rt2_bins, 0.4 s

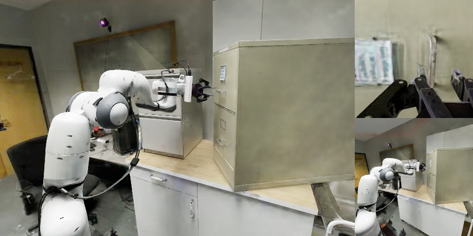R 776 -178 535, 62 -78 -13, -8 10 -99, 39. Camera -173 -551 640, 81 54 -24, 54 -84 -5

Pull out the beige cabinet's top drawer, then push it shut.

0 137 117 128 128 128 128 143
